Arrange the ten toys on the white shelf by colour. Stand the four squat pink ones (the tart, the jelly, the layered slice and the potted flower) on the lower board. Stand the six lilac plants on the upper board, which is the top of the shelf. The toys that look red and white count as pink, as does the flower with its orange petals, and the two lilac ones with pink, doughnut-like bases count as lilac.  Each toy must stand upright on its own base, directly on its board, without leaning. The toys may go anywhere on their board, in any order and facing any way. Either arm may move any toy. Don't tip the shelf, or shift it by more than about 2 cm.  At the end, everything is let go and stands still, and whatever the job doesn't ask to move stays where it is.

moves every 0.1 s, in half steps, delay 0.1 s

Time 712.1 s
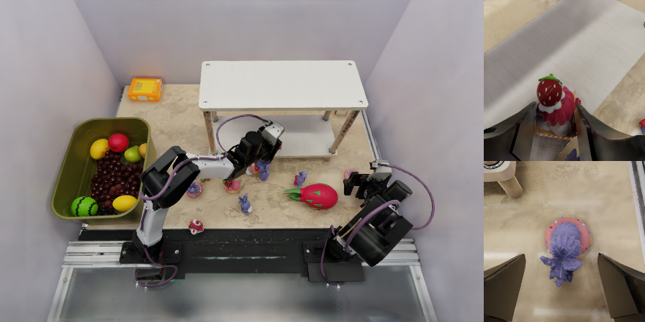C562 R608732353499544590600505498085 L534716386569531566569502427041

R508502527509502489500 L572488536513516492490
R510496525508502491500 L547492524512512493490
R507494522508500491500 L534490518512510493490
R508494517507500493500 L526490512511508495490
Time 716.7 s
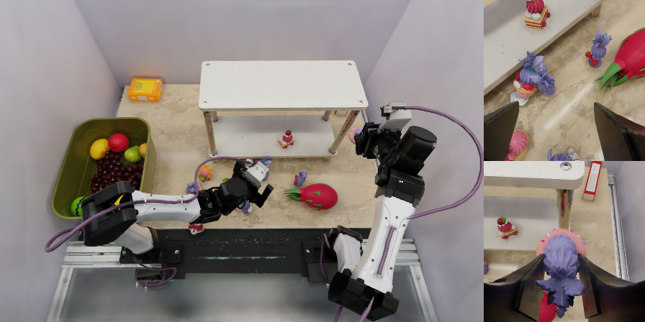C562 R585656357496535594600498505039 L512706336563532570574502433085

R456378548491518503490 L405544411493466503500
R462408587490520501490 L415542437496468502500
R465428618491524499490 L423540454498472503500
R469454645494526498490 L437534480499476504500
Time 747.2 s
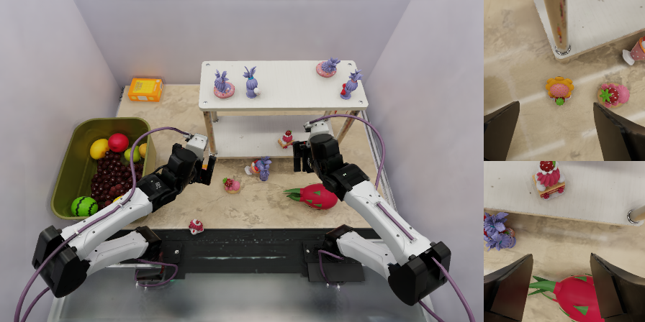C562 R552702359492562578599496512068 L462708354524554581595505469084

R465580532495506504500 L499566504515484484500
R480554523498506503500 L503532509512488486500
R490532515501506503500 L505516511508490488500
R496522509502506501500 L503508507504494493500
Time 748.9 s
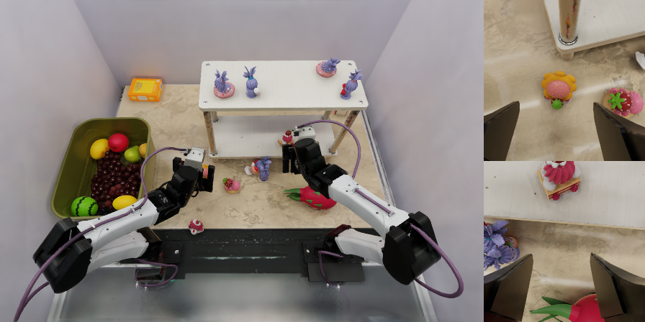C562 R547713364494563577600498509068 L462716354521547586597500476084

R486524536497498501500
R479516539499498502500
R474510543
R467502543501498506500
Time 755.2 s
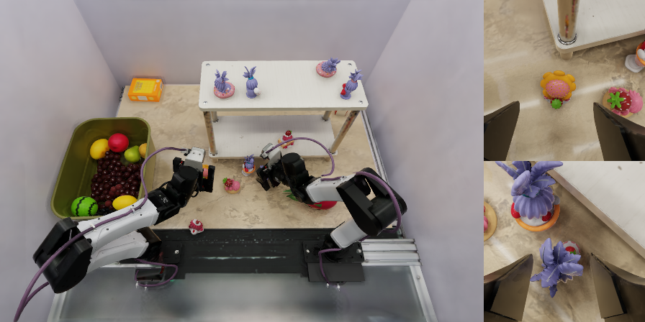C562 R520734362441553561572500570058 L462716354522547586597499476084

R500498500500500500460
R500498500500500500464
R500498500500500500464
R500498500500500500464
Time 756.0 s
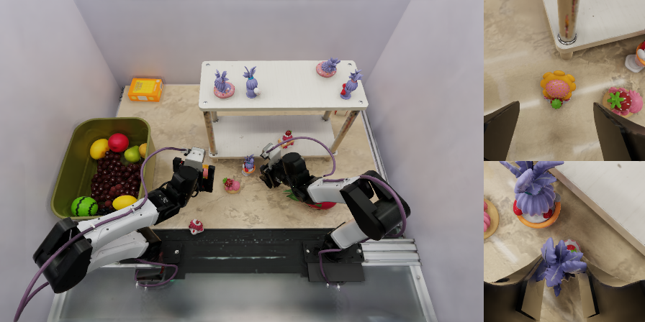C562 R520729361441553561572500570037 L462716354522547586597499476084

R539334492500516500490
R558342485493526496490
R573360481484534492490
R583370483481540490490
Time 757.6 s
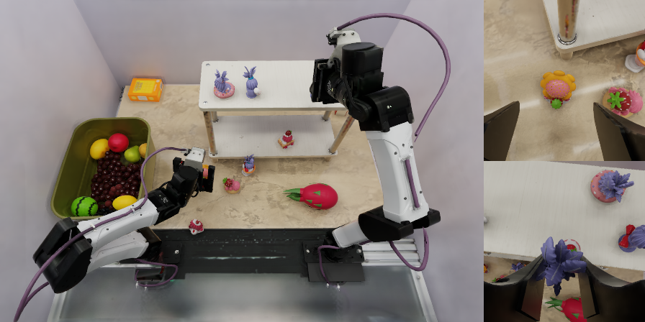C562 R552635381492549587600500509037 L462716354522547586597499476084

R510562557491504496490
R506544535
R503522524
R503502514511500502490
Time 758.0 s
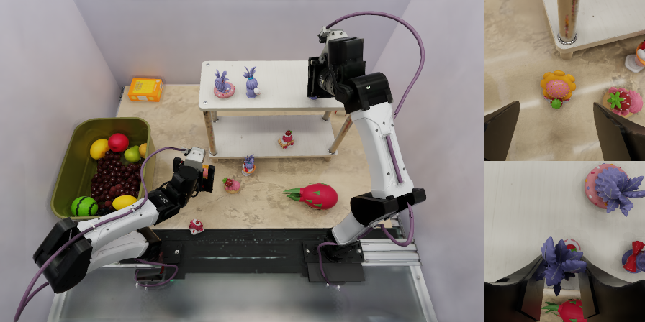C562 R553647389495557582600498507037 L462716354522547586597499476084

R505490503511500502490
R508494498506500502490
R507494497
R507494497
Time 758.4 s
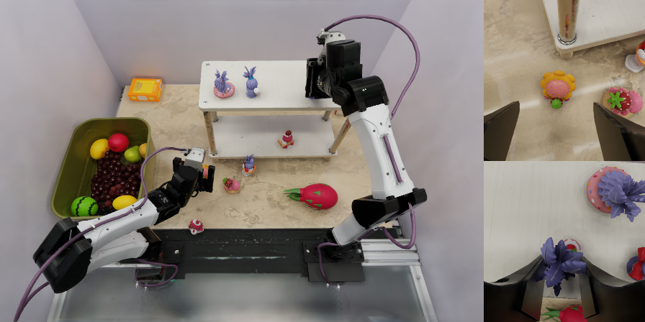C562 R552647390495555584600499507037 L462716354522547586597499476084

R507494497
R508494496
R508494496
R508494496
R505494496
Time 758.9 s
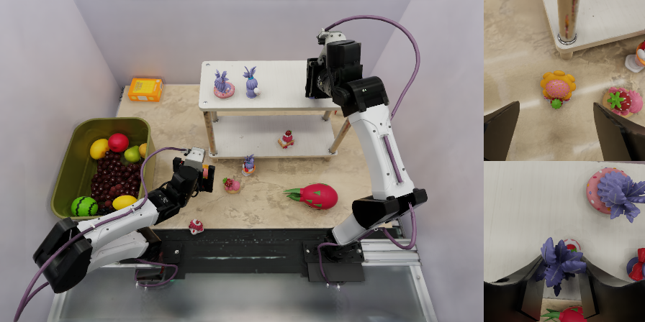C562 R553647390495554584600499506037 L462716354522547586597499476084

R502494497
R499496497
hold
hold
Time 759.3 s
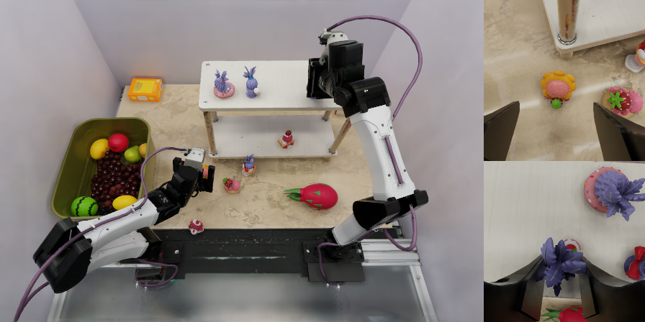C562 R553647389495554584600500506037 L462716354522547586597499476084

hold
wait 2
R501500503501498498527
R499500502501500498527
R499500502502500501526
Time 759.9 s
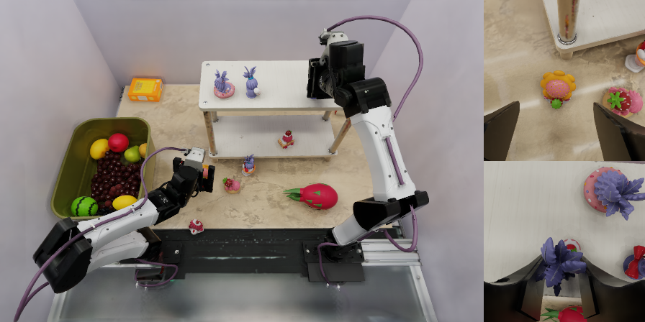C562 R553647389495554584600499507060 L462716354522547586597499476084

hold
hold
hold
hold
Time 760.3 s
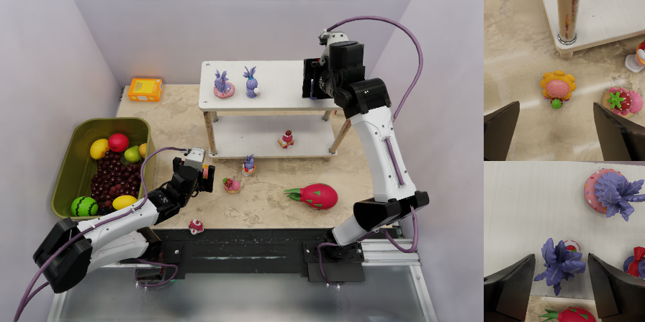C562 R553646389494553585600499507063 L462716354522547586597499476084

R503488471
R505474441
R502464398498498499500
R498462365
R468518374491494496500
R445580399486492496500
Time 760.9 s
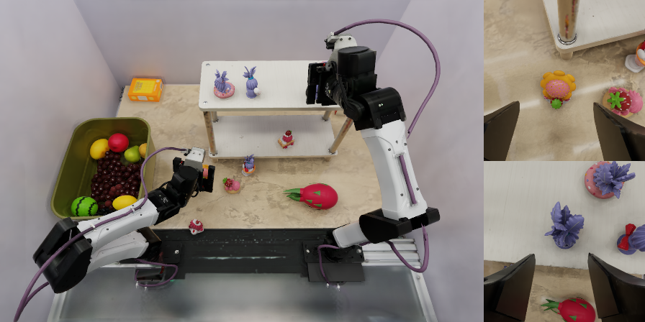C562 R551638373490549587599500512063 L462716354522547586597499476084

R430642439483490493509
R417662477486492493509
R412648499497494498511
R409628507507494504505
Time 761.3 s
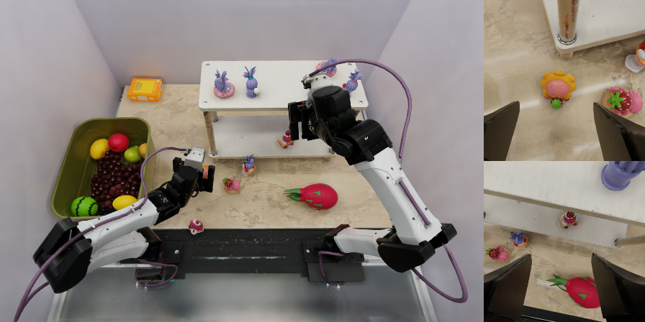C562 R539664362484560578597495523072 L462716354522547586597499476084

R411616508515494510500
R410608510520494513500
R407606510522494514500
R402608510523494515500
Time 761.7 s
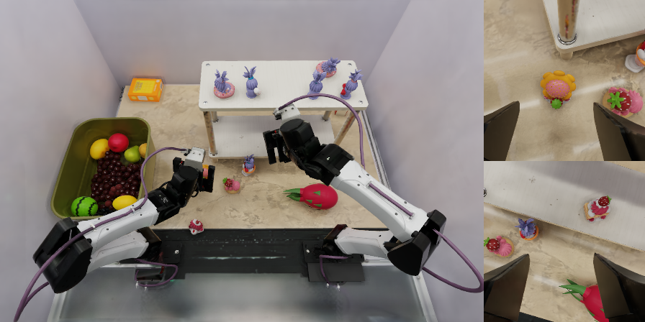C562 R527687359477559577595495532075 L462716354522547586597499476084

R406600512523496515500
R412598514521496516500
R425576515517500514500
R440556515514502514500
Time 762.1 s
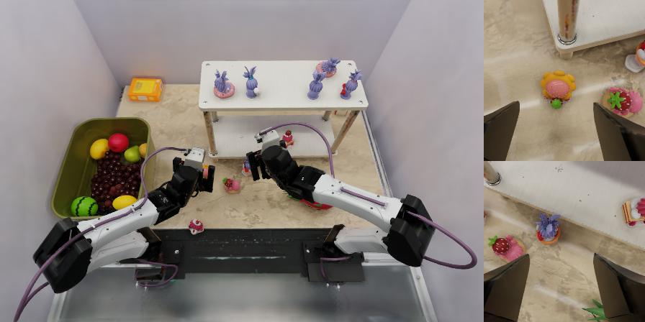C562 R515706357470553579592495538075 L462716354522547586597499476084

R458522516513504513500
R476506515511506509500
R490500512506506506500
R496506507503506502500
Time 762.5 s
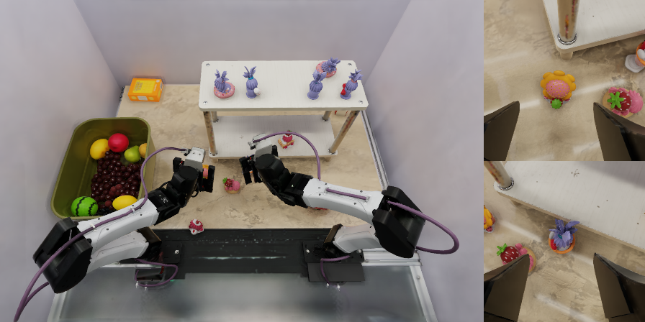C562 R510707359466547582592499539075 L462716354522547586597499476084

R501514503
R502516501498506496500
R503518499498504496500
R503514499
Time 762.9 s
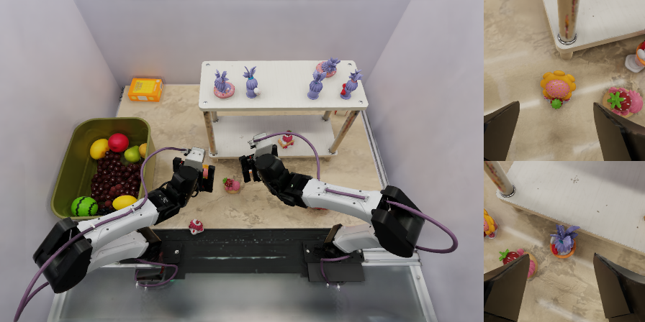C562 R509708359467546582593499537075 L462716354522547586597499476084

R502506501
hold
hold
hold
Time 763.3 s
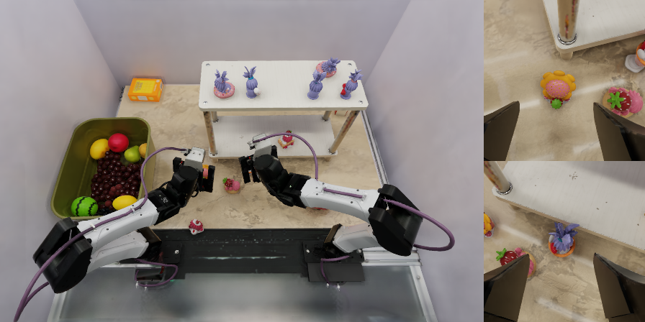C562 R510709359468547583593499537075 L462716354522547586597499476084

R497520508498502499500 L503514507
R492540516498504499500 L506528516
R488568528 L508546527
R487584537500506500500 L509558537
R485582541502504504500 L510562540
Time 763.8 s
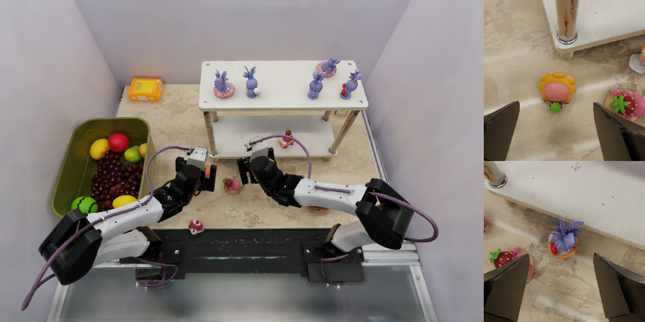C562 R508719361471550581593496536075 L463722357520549585597501477084

R482572548506504506500 L512562539505504496500
R480550544508502510500 L514548533507504493500
R478534541509500511500 L515534532510504492500
R482518531509498511500 L512520522508504491500
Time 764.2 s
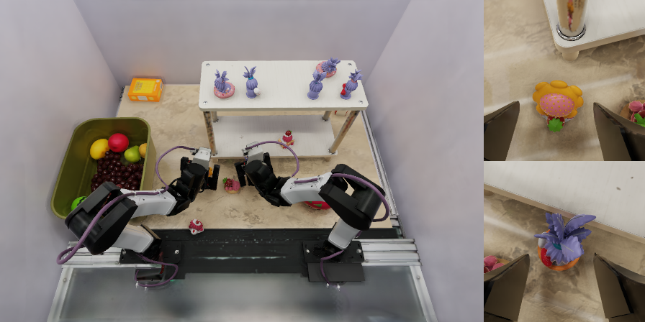C562 R507733366474551582594495533075 L464732362519551584597502477084

R483508525508496510500 L508512517507504493500
R489500517506496506500 L504504508506502494500
R492494512504494505500 L502500504506502494500
R493494507503494502500
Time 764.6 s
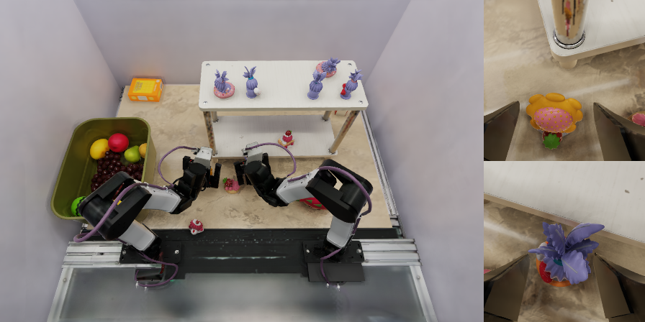C562 R506734368473548584595498532075 L465733365520548586597501477084

R496496507502494501500 L498504496
R498498503 L496508492
R499500502499494497500 L494510491
L494512491
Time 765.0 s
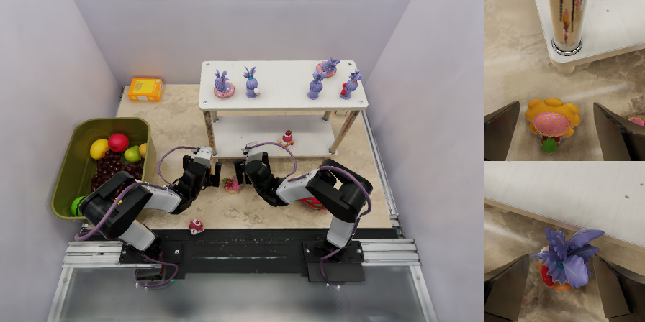C562 R505734369472547584595499532075 L465733365521546586597500476084

L494508494
L497504498
hold
hold
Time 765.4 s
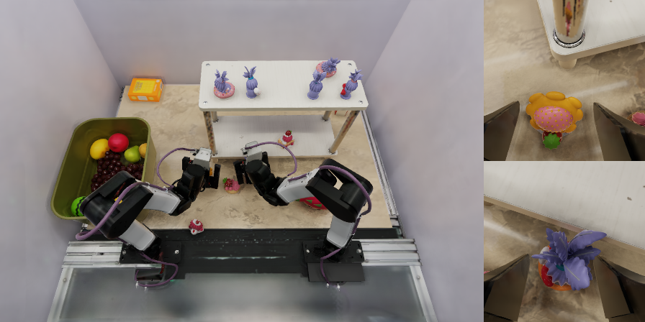C562 R505734369470547583594498534075 L465734365522546586597500476084

hold
R502500501499502502460 L500500500499500502460
R502500501499502502460 L500500500499500502460
R500500500499502502460 L500500500499500502460
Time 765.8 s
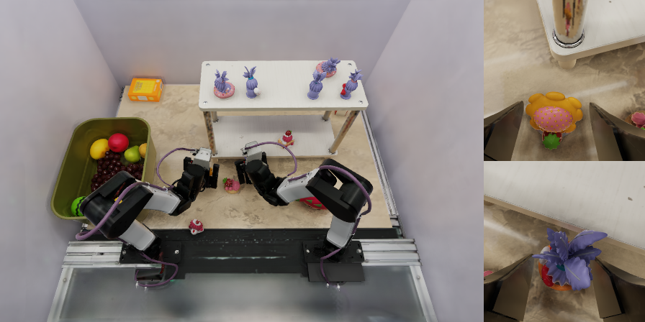C562 R505734369470547583594498534047 L465734365522546586597500476057

R500500500500500500460 L500500500499500502460
R500500500500500500460 L500500500499500502460
R498500499500500500460 L500500500499500502460
R498476499
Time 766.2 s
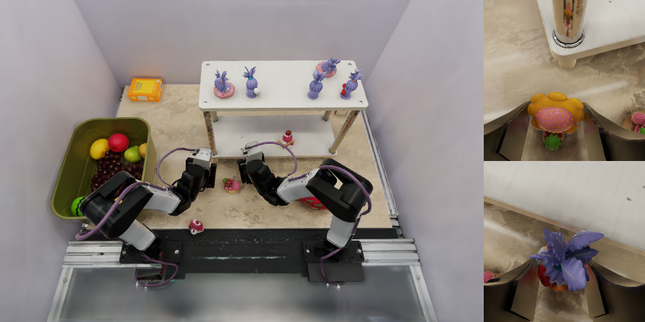C562 R505734369471547583594498534047 L465734365522546586597500476057

R499454497
R504420491
R504386486
R506350487504506505490
R513338487505510503490
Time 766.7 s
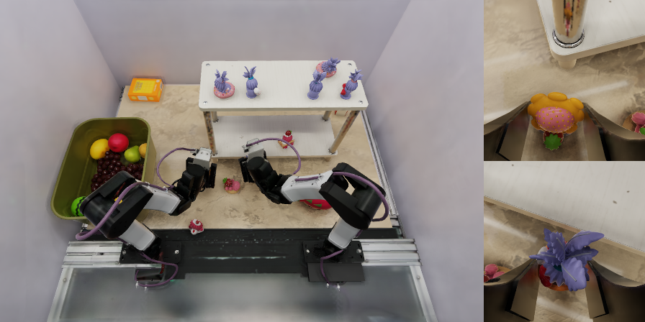C562 R507723368471548583594498534047 L465734365522547586597500476057

R527344484502514501490
R539356480498516496490
R549364480496520492490
R554362480496520492490
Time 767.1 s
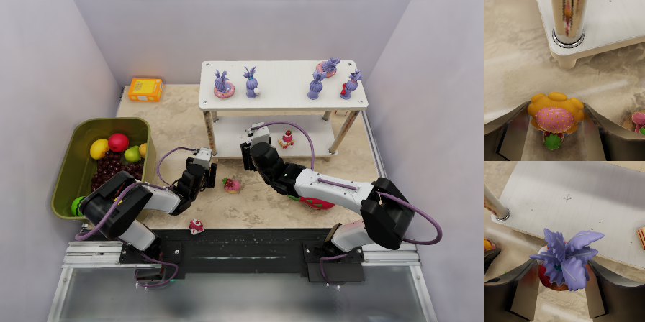C562 R509698367473545585595500530047 L465734365521547586597500476057

R557360483496522492490
R560360482496522492490
R563360484496522495490 L499476497
R568362485496522495490 L499452497
